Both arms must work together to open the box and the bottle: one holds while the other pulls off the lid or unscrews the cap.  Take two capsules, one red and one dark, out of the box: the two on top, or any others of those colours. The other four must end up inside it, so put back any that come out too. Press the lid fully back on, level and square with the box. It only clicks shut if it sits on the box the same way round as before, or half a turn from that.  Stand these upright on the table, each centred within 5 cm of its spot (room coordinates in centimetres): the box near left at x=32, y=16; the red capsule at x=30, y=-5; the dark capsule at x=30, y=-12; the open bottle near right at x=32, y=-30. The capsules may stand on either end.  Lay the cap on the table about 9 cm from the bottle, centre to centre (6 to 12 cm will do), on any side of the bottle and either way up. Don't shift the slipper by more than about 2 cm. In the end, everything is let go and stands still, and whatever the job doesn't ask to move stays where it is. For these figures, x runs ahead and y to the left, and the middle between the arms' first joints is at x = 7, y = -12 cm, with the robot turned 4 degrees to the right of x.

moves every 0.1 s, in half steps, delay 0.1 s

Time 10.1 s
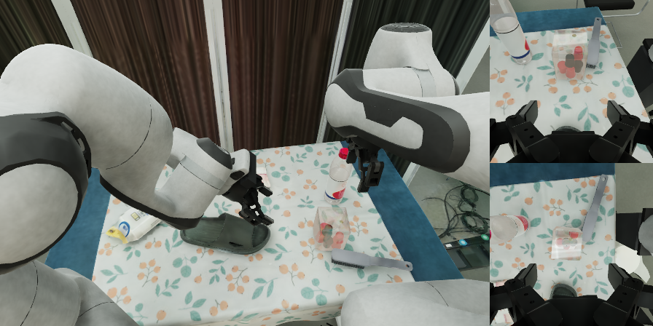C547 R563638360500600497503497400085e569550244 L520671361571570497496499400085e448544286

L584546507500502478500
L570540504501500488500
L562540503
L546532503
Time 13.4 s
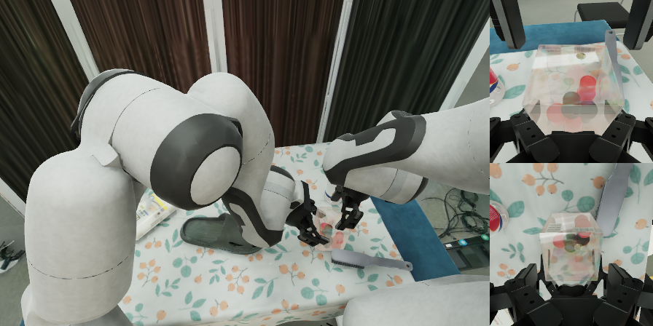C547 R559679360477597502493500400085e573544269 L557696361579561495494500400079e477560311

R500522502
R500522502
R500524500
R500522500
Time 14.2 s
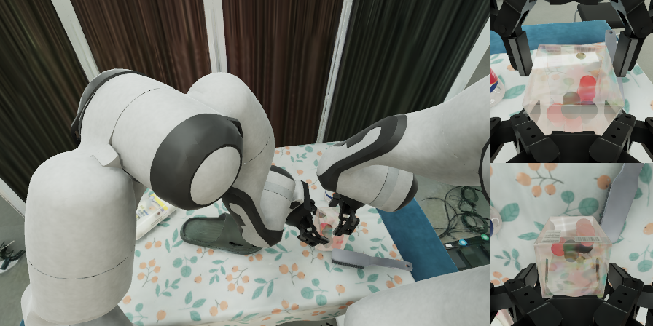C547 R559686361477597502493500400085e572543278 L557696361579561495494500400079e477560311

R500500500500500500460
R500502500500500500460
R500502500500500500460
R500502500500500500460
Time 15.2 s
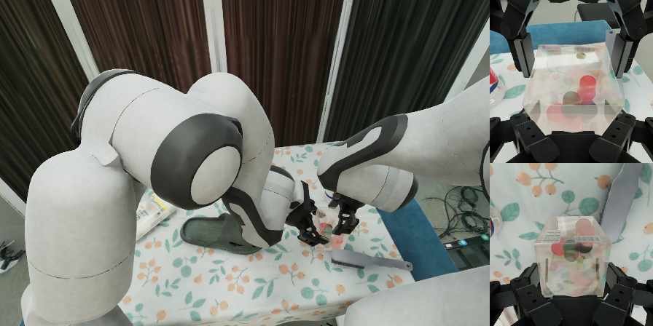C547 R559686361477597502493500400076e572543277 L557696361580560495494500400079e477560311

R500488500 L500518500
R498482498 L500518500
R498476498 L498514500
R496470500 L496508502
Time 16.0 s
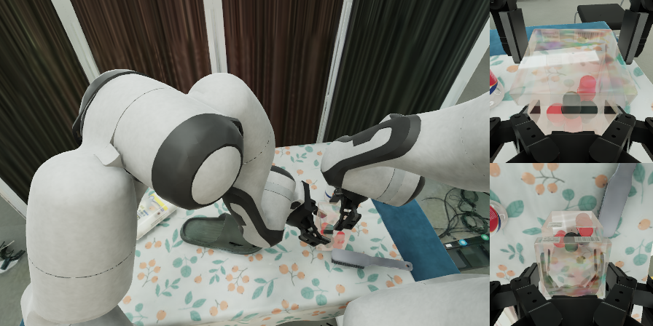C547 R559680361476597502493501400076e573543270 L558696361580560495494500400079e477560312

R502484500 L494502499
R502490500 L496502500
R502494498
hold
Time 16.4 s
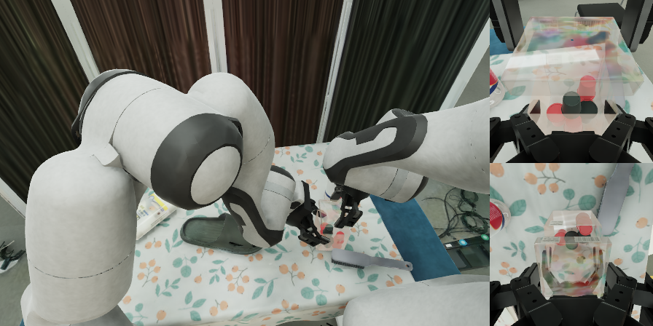C547 R559677361476597502493501400076e573544267 L558696361580560495494500400079e477560311

hold
hold
hold
hold
hold
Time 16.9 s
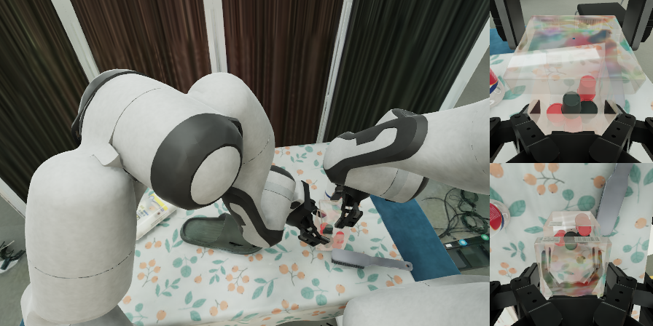C547 R559677361477597502493500400076e573544267 L558696361580560495494500400079e477560311

R522496500 L498500500500500500514
R544492501 L498500500500500500507
R574484502 L498500500500500500507
R586480504
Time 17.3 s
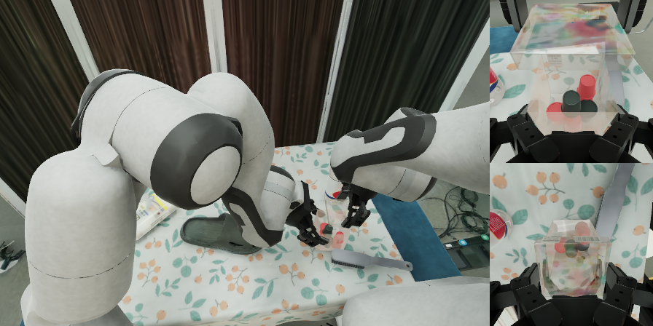C547 R565676361477597502493500400076e573544266 L557696360579561495494499400084e476560311

R602476503 L490476503
R608476502 L473456503
R614476503 L460438501
R612478505 L458436499
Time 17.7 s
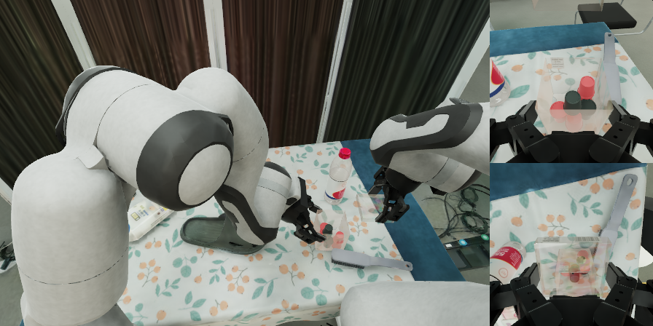C547 R587671361477597502493501400076e574544265 L554690361579561495494500400085e473557308

R608480506 L476450499505510511500
R606480506 L492458499510520521500
R590482504 L512462499516530536460
R576484503 L519466496521538545460
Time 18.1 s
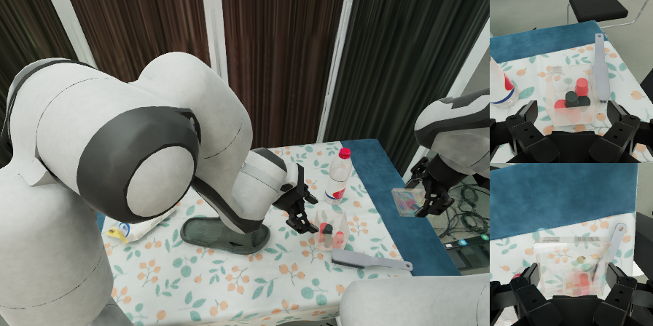C547 R607667362477597502493501400076e575544269 L549681361574567492486503401085e466551302

R550490504 L518476498521536547460
R524498503 L512490499513522530460
R516500502 L510494503514524534467
R510500503 L514504502519536542477
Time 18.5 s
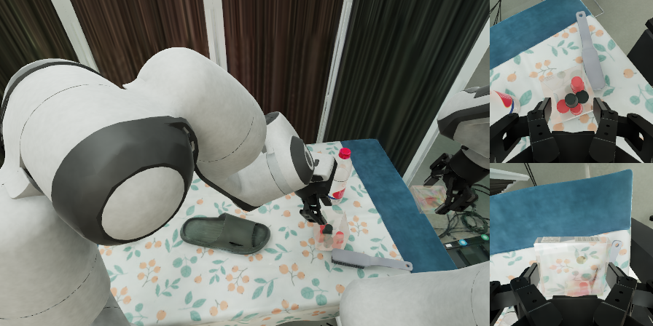C547 R619665362477597502493500400076e577544273 L553676360548587488459510409048e467550297

R510500503 L532504502524542555487
R500502502 L534516504522538551500
L521528508523534547500
L515522508517524532500
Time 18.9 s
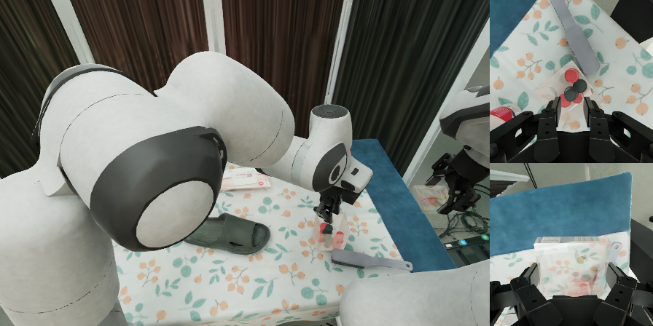C547 R620664362477597502493500400076e577544274 L558677359517598492435506425029e473553298

L512510503510514519500
L502502504503506508500
L498500504
hold
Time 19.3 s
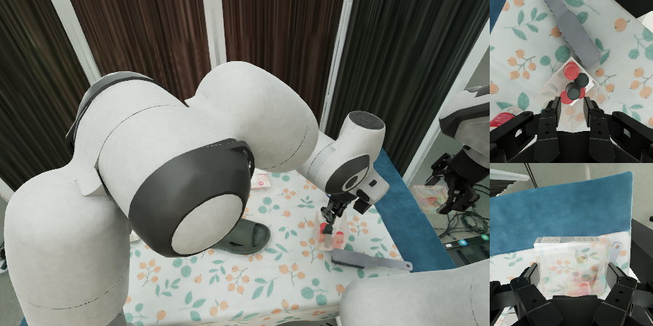C547 R620665362477597502493500400076e577543274 L560680360500600500425500434029e480556298

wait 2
L500516500501500506500
L500530500500502514500
L504540502502502516500
L506534503501500512500
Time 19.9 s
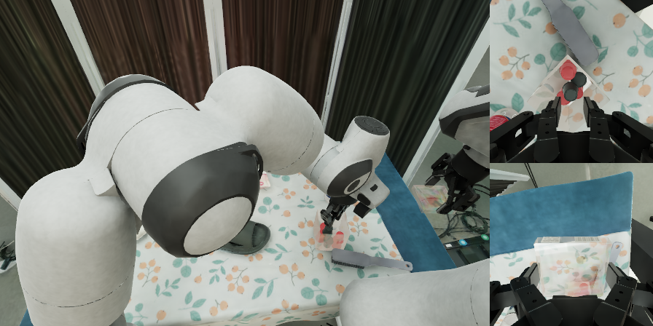C547 R620665362477597502493500400076e577543274 L560683360495600500424496435029e482558299

L498528504
L496526504
L498524504
L500522500
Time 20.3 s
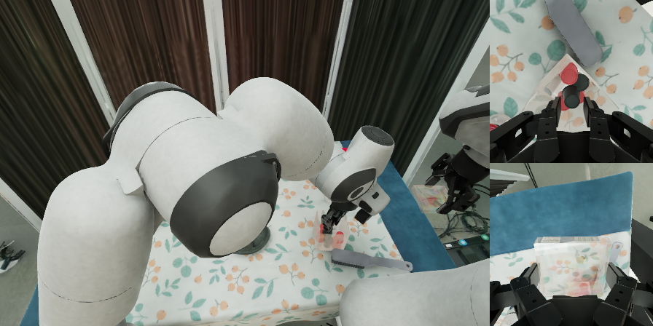C547 R620665362477597502493500400076e577543274 L560691360490599500425492434029e487562301

L500516500
L500514500
L500508500
hold
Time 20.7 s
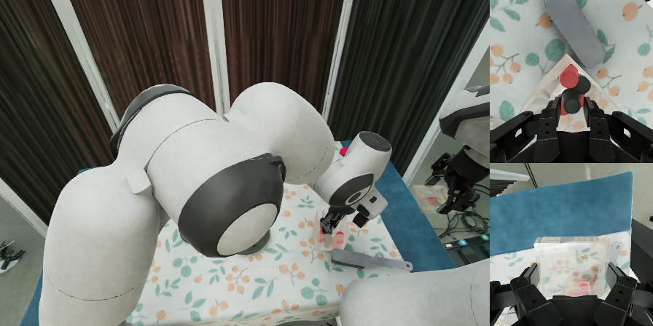C547 R620665362477597502493500400076e577543274 L560694360489599501425492435029e488563302

L502500500500500498471
L502500500500500498471
L500502500500500500473
L500502500500500500478
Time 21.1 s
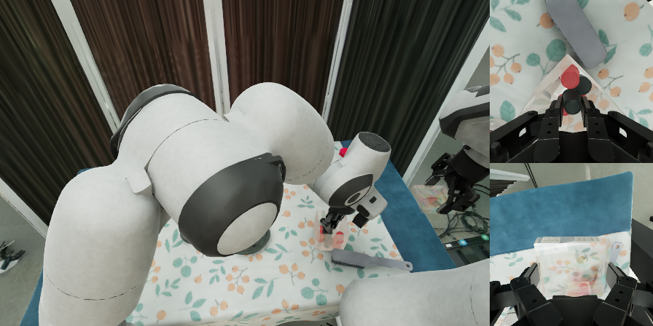C547 R620665362477597502493500400076e577543274 L560694360490600501425493435022e488563302

L500502500500500500478
L500502500500500500478
L500488500
L500474500
L502460500
L502456500
L500454500
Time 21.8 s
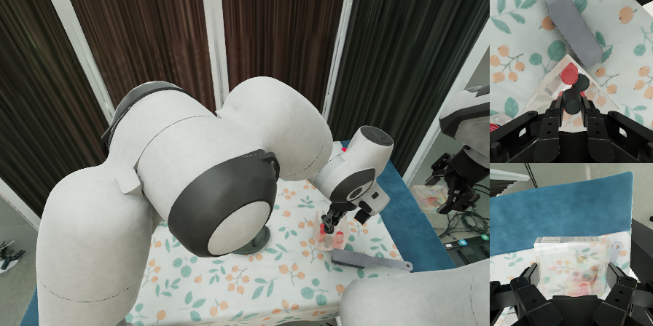C547 R620665362477597502493500400076e577543274 L560689360490600501425493435022e486561301

L500448500
L490424497
L483408494
L444434476500496500490
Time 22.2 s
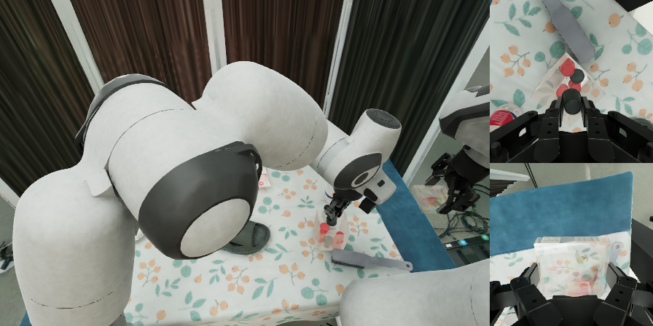C547 R620665362477597502493500400076e577543274 L560679360490600501425493435022e482557298

L414472458500492500490
L393516448502490500490
L401524453502492500490
L402534455502492500490
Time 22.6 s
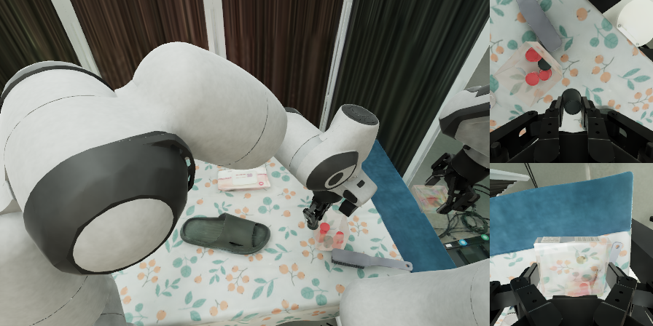C547 R620665362477597502493500400076e577543274 L542672351490599500428492431022e466548291

L402544457502492498490
L400550455502492498490
L401550453500492498490
L406544457500492498490
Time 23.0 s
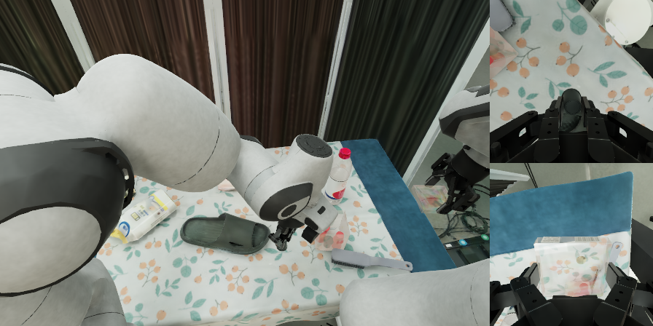C547 R620665362477597502493500400076e577543274 L521681341489599499433492426022e455545286

L410544460502492498490
L431544468502494500490
L454544479502496500490
L483544494
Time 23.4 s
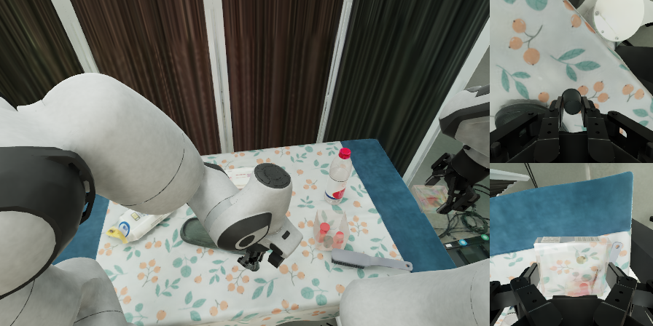C547 R620665362477597502493500400076e577543274 L504691333490599499436492423022e450544283

L496546502
L504534504
L504522504
L502512502
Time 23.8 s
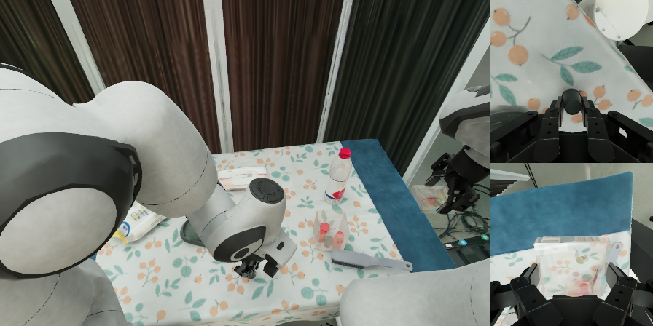C547 R620665362477597502493500400076e577543274 L503699332490599499437493423022e457545288

L500514500
L502510502
L502504502
L502498502500500500518
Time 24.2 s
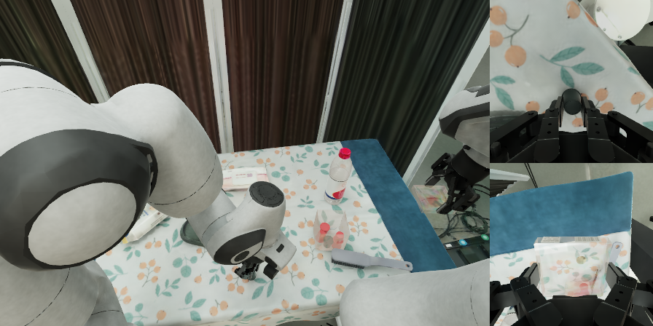C547 R620665362477597502493500400076e577543274 L503702332490599499437493423022e459546290

L500500500500500500518
L502500502500500500518
L502500502500498500511
hold
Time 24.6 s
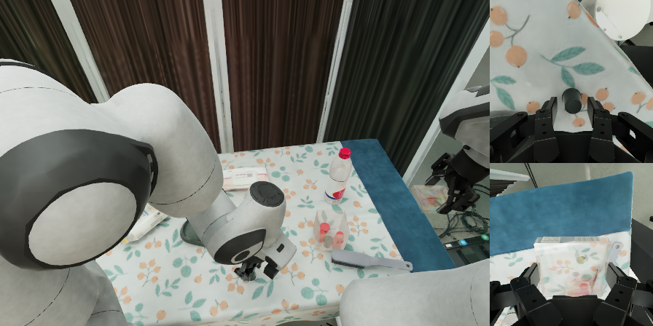C547 R620665362477597502493500400076e577543274 L503702333490599499437493423039e459546290

hold
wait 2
L500474500498502496500
L502450500495504491500
L523422511489504487500
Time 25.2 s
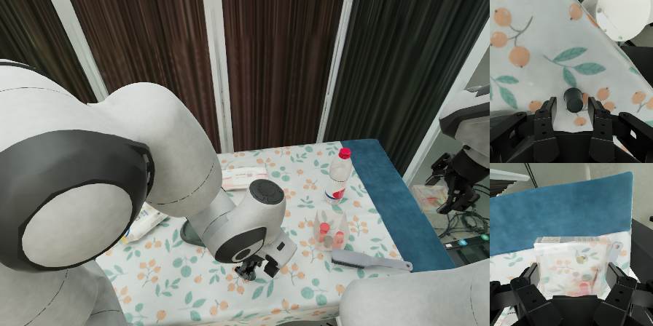C547 R620665362477597502493500400076e577543274 L503701333490600499437493423040e459546290

L542418519488506485500
L580436539486508482485
L597456547486508482485
L609466554486506482488
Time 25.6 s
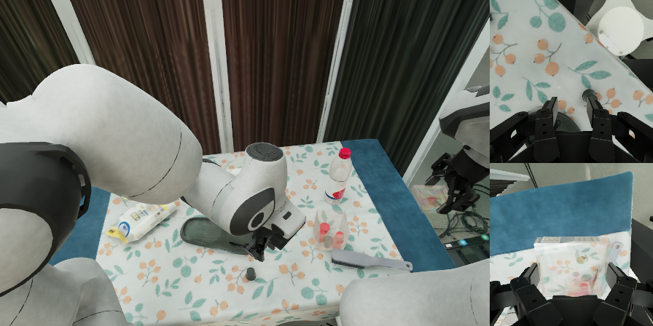C547 R620665362477597502493500400076e577543274 L512684337502600492433495426038e448543283

L607464554486506484500
L603464554486506484500
L601470554486506484500
L599486553488506485500
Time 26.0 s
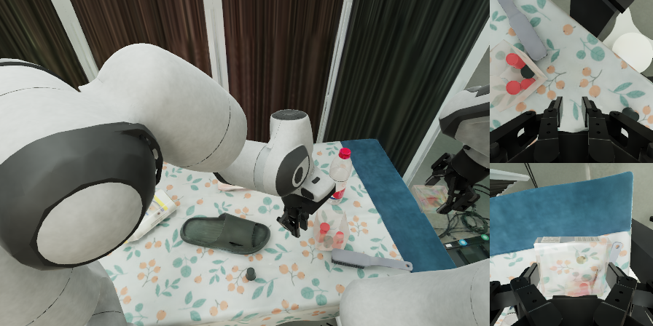C547 R620665362477597502493500400076e577543274 L537676350515597480428497430025e462547292

L597494551488508485500
L582508543489506487500
L570518540491504487500
L538530522497502494500
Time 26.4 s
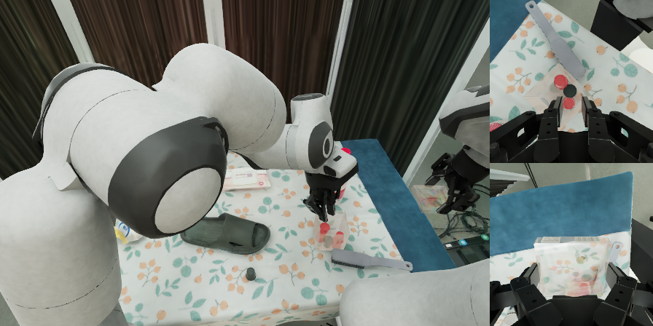C547 R620665362477597502493500400076e577543274 L556676360524593472425499434025e474554301

L515532508
L498518500
hold
L498496504
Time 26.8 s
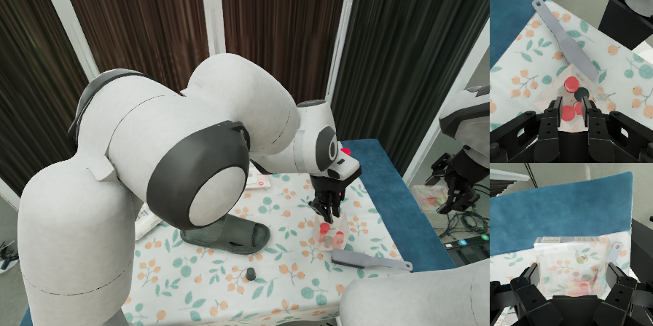C547 R620665362477597502493500400076e577543274 L560682361525592470425499434025e479558305

hold
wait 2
L502516496
L507532491
L512544487
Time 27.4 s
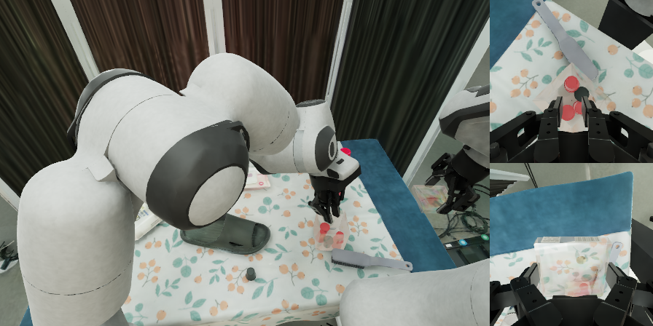C547 R620665362477597502493500400076e577543274 L560683361525592470425499434025e479558305

L513540489
L511530491
L511528491
L511524493
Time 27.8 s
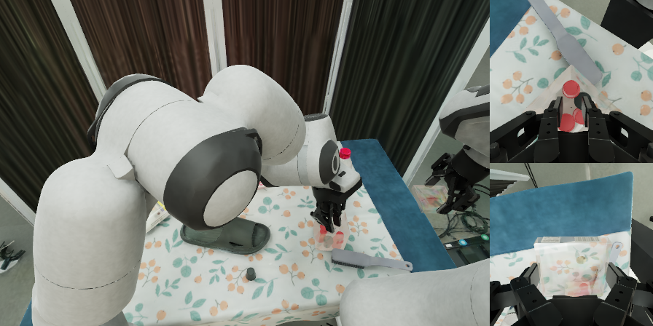C547 R620665362477597502493500400076e577543274 L562690358525592470425499434025e482561307

L511516493
L509506495
L507504495
L504504498
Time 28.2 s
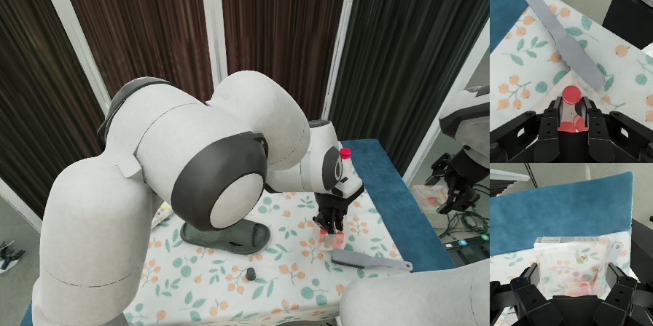C547 R620665362477597502493500400076e577543274 L563693357525592470425500434025e484563307

L502504500
hold
hold
L502502500500498500475
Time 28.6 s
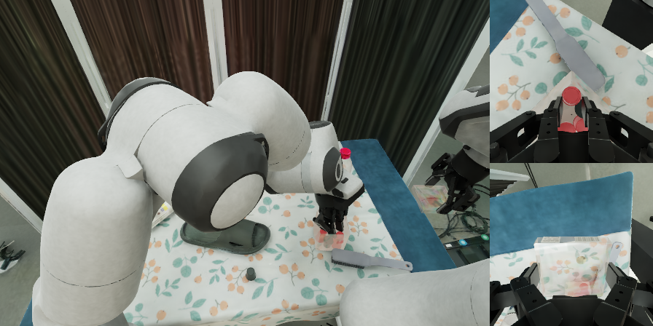C547 R620665362477597502493500400076e577543274 L564693357525592471425500434025e484563307

L504502500500498500475
L502502500500500500478
L502502500500500500480
L500502500500500500480
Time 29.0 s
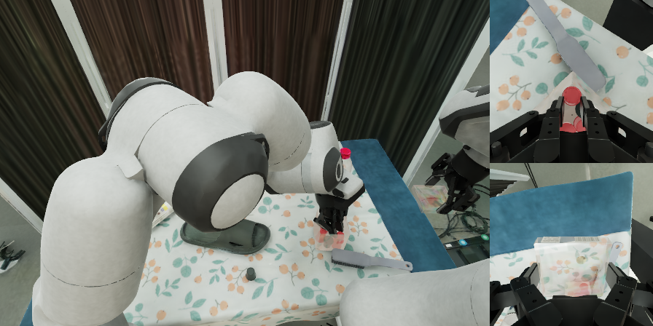C547 R620665362477597502493500400076e577543274 L564693357525592471425500434020e484562307

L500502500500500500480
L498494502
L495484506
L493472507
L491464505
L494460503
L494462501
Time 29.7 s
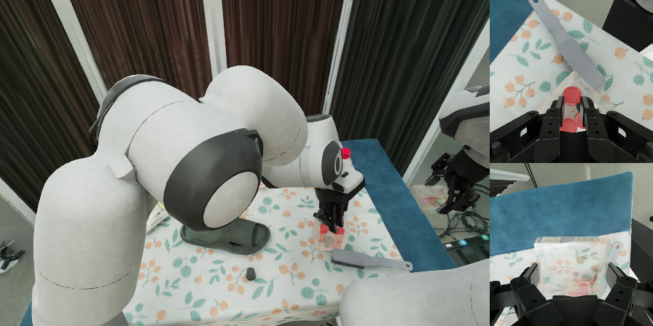C547 R620665362477597502493500400076e577543274 L563689358526592471425500434020e482561306

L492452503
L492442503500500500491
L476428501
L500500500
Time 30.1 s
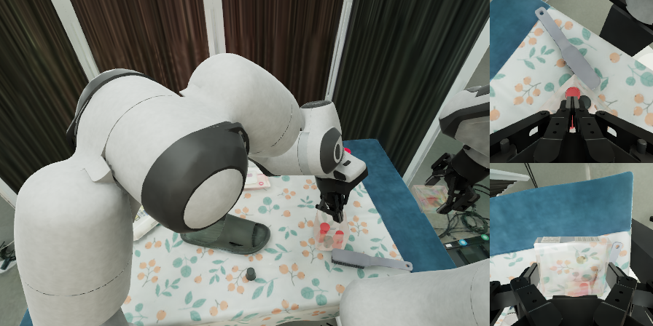C547 R620665362477597502493500400076e577543274 L563678359526592471425501434002e478558304

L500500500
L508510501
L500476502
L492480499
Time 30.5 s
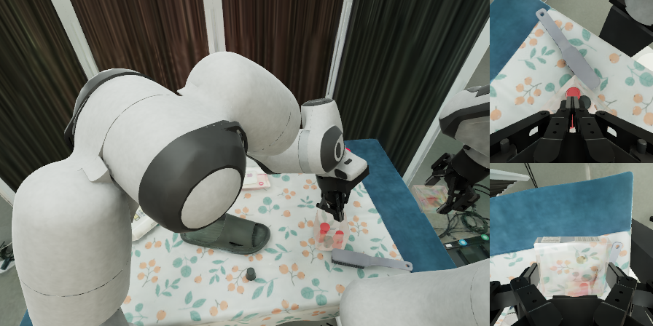C547 R620665362477597502493500400076e577543274 L563678359526592471425500434002e478557304

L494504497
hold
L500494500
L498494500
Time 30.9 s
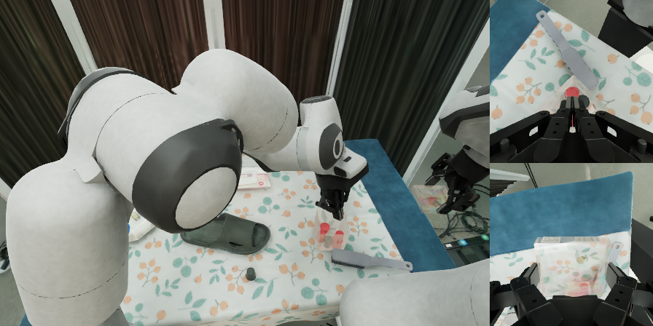C547 R620665362477597502493500400076e577543274 L563677359526592471425500434002e477557303

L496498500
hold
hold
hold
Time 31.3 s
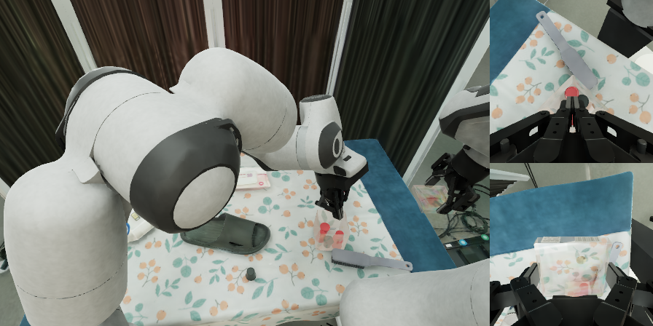C547 R620665362477597502493500400076e577543274 L562677359526592471425500434002e476556303

hold
L500516500500500498523
L500532502500500498523
L500546502500500500521
L502544502500500500512
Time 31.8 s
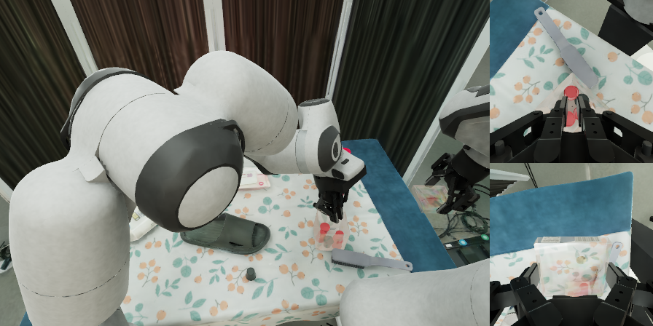C547 R620665362477597502493500400076e577543274 L562681359526592471425500434018e478557304

L506534501
L506530499
L506530499
L506528497
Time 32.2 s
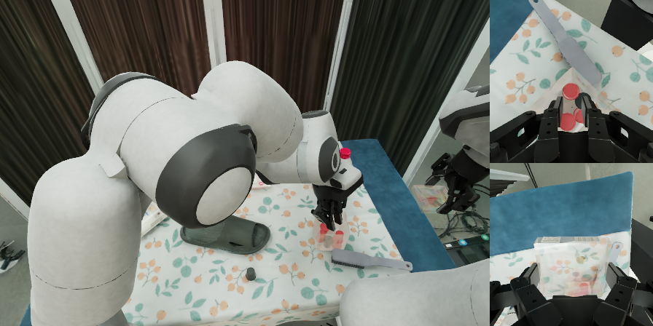C547 R620665362477597502493500400076e577543274 L562688359525592471425500434025e481560307

L506514499
L504504500
L502498502
hold
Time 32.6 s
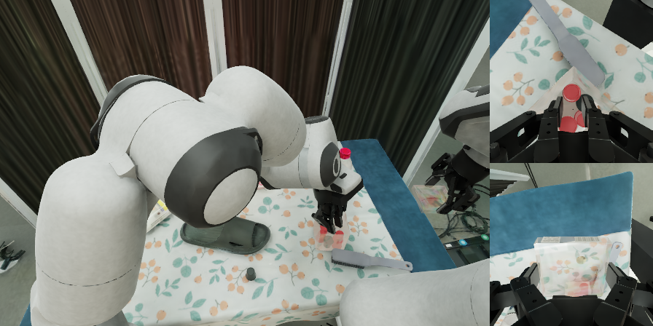C547 R620665362477597502493500400076e577543274 L563691358526592471425500434025e482562308

hold
hold
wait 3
L502506496
L507514495
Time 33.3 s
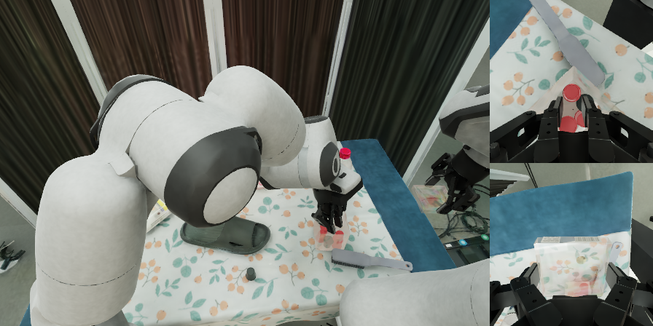C547 R620665362477597502493500400076e577543274 L563691358526592471425500434025e482562308

L507518495
L506516497
L504508496
L506508497
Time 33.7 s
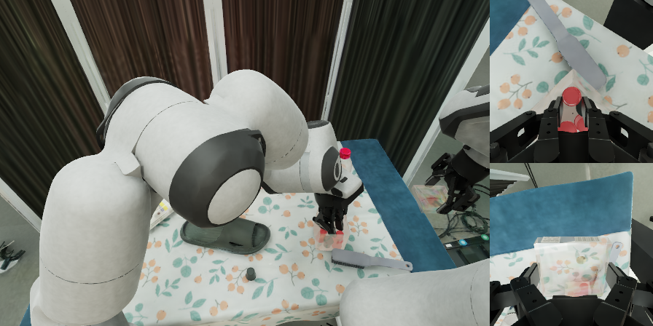C547 R620665362477597502493500400076e577543274 L564694357526592471425500434025e483563308

L504504498
hold
hold
hold
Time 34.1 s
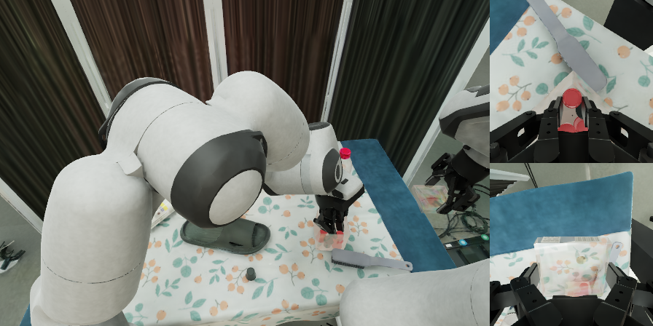C547 R620665362477597502493500400076e577543274 L564694357526592471425500434025e484563309

L502502500500500500475
L502502500500500500475
L502502500500500500478
L500502500500500500478
